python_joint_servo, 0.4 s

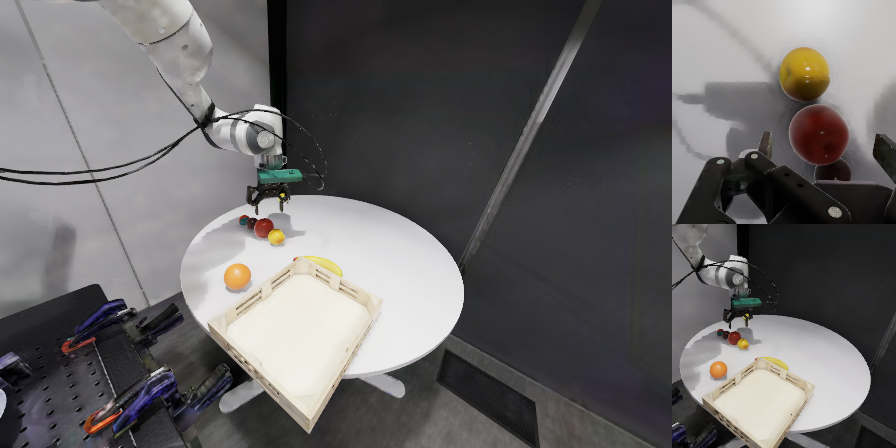R joints 12 39 3 -97 -2 135 -54, 651 164 111, -2 0 -100, -94 34 2, 83. Camera 194 -424 476, 74 48 -47, 58 -80 11
arm.servo_j([0.204, 0.677, 0.045, -1.695, -0.030, 2.353, -0.949])
arm.gripper.move(0.083)

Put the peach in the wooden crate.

arm.servo_j([0.143, 0.756, 0.042, -1.749, -0.033, 2.512, -1.018])
arm.gripper.move(0.084)
